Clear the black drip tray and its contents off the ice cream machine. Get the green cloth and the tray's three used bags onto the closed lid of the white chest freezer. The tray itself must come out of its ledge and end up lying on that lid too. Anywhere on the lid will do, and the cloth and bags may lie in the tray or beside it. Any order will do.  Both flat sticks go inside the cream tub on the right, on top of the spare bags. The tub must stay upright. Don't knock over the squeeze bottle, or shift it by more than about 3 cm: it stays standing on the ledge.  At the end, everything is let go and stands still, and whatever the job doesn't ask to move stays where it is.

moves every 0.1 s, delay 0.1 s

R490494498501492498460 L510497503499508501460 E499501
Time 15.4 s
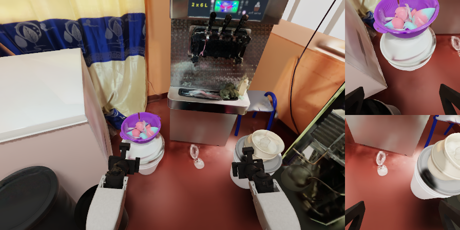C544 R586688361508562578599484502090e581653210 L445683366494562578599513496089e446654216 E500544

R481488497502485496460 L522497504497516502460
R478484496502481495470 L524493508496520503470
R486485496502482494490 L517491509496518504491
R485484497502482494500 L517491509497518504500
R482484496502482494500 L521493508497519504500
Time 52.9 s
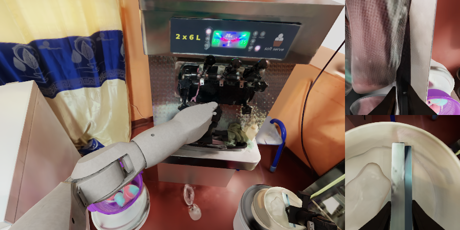C544 R645723323510582556598503478025e587652202 L538666375494600505486504401013e458608303 E500544

hold
hold
R500500500500500500516 L496499485
R500500500500500500516 L492498471
R500500500500500500510 L485498464
L479500465
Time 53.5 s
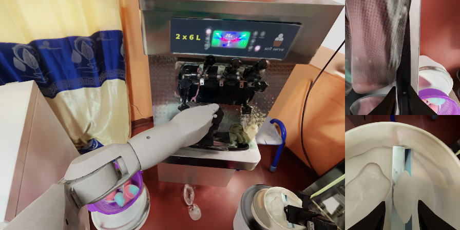C544 R645723323510582556598503478040e587652202 L537663367495600507486506401013e451608301 E500544

R500492500 L471498473
R500483500 L467495479
R501475501502500499500 L463491491500498500490e460488496
R501474500503500499500 L461489499e462484498
R501474497506500499500 L460486505
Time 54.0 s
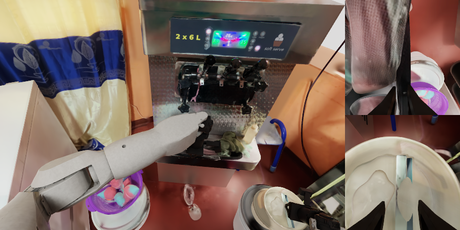C544 R644716325511581557598502478040e586652201 L525661357494600505487504401013e436608298 E500544

R501472497508501498500 L461485508501498500490
R500471497508501498500 L462487505
R498471498508500498500 L462489502499498501490
R499482499506500499500 L462489502e470482496
R501494497 L463488504e470480496
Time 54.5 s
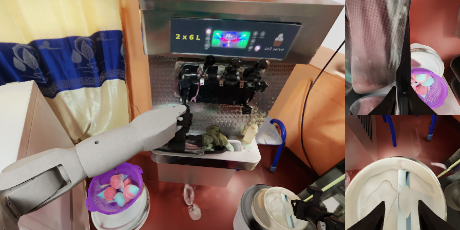C544 R645701325514572568597502478040e583651195 L505655359494600505490505401013e420602295 E500544

R500501497 L462485506500499500490
R500501498 L461485508
L462487505499498500490
L462489503
L463488503499498500490e473480491
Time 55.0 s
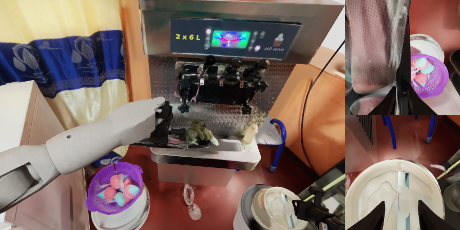C544 R644701324514572568597502477040e583651194 L488649362493600506492505400013e407595291 E500544

L462487503e473478491
L461484506
L461484508501498500490
L462487505
L462489503500498500490e478482488
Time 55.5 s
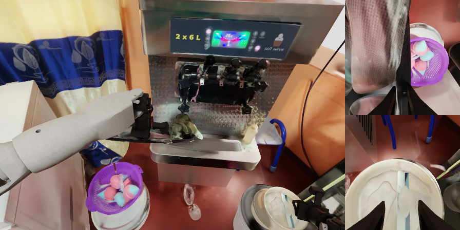C544 R645701324514572568597502477040e583651194 L470642364493600505495505400013e396587286 E500544

L462488502e478480488
L462484504
L462484505501498500490
L463486503
L463488501499498500490
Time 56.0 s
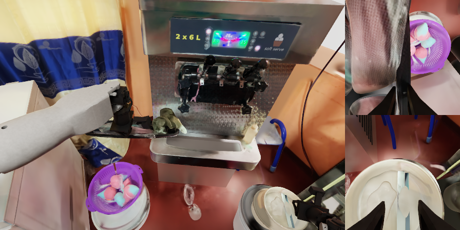C544 R645701324514572568597502477040e583651194 L453636365493600506497505400013e387580280 E500544

Re505499498 L462487501e483481487
Re505499498 L462486501500496500490e483480487
L460483503501493500490
L460483503501492500490
L462486501500492499490
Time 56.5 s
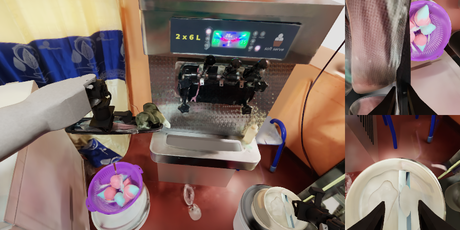C544 R644702324513572568597503477040e583651194 L436630366493600505504506400013e380574273 E500544

L462488498499492499490
L462487497499491500490
L462486497499491500490e488484486
L463485498500492500490e488483486
L462483498501491500490
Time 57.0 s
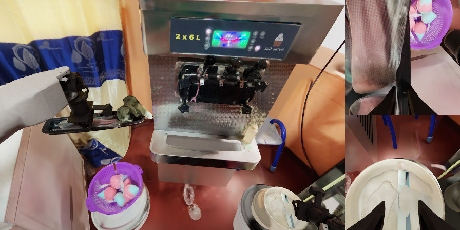C544 R644702324513572568597503477040e583651194 L419625364492600502517504401013e375569267 E500544

L461484498501491500490
L461488495500491499490
L462490492499491499490
L462490490499491499490
L462490490500491500490
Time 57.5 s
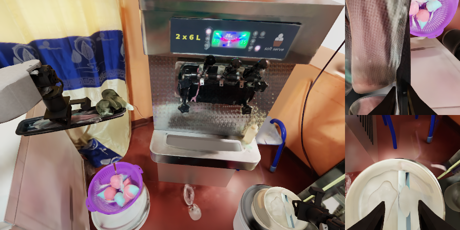C544 R644702324513572568597503477040e583651194 L401619363492600503530505405013e370564259 E500544

L462491489500490500490
L462493488499490499490
L462494487499490499490
L462495486500489499490
L463496484500489500490
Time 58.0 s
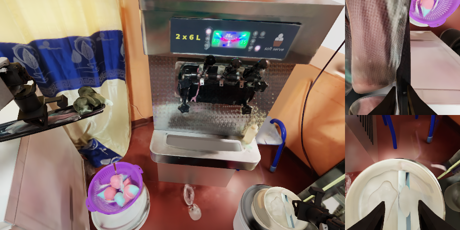C544 R644702324513572568597503477040e583651194 L384616358492600501545505411013e366562251 E500544

L463498483499489500490
L463500482499490500490
L464501481500490499490
L464501480500489499490
L463501480500489500490
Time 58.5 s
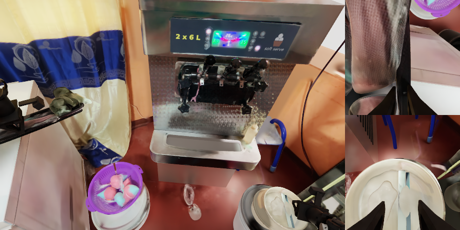C544 R644702324513572568597503477040e583651194 L368615350492600500560505420013e363559243 E500544

L463500481500490500490
L464500481499490499490
L464500481499489499490
L464501481500489500490
L465501481500490500490
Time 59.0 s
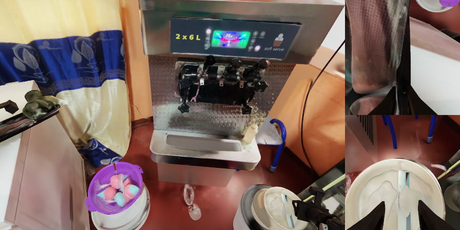C544 R644702324513572568597503477040e583651194 L351615342492600498572505431013e361557235 E500544

L464501480500490500490
L464501480500489500490
L464501480499489499490
L464501480499490499490
L465501480500490499490
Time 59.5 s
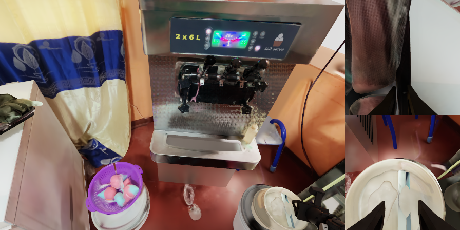C544 R644702324513572568597503477040e583651194 L334615334492600497583505444013e360556230 E500544

L466501480500490499490
L466501481499490500490
L477502487499493500490
L482502488500494500490
L483502489500495499490
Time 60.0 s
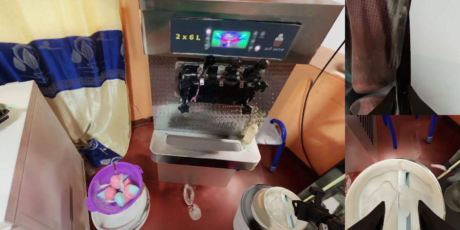C544 R644702324513572568597503477040e583651194 L321615327493600496589505456013e360555227 E500544

L482502488499494499490
L483501489499495500490
L489505492499497500490
L493508494
Re505499498 L494509495500498499490
